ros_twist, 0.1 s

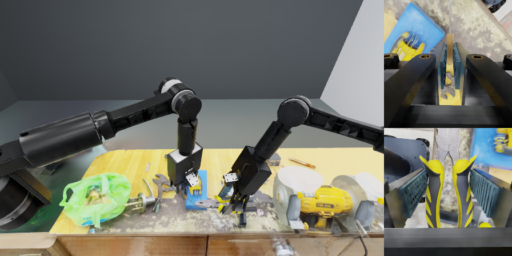R 442 -105 118, -2 34 -94, 100 9 1, 51. L 484 31 117, 9 7 -99, -65 76 -1, 7. Base. Camera 104 -1 653, 82 0 -58, 0 -100 0

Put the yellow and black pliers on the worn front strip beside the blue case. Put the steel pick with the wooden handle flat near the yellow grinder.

right_twist: {linear: {x: 0.001, y: 0.007, z: -0.004}, angular: {x: 0.00, y: 0.00, z: 0.00}}
right_gripper: {position: 0.008}
left_twist: {linear: {x: 0.000, y: 0.000, z: 0.000}, angular: {x: 0.00, y: 0.00, z: 0.00}}
left_gripper: {position: 0.000}
cmd_vel: {linear: {x: 0.000, y: 0.000}, angular: {z: 0.00}}
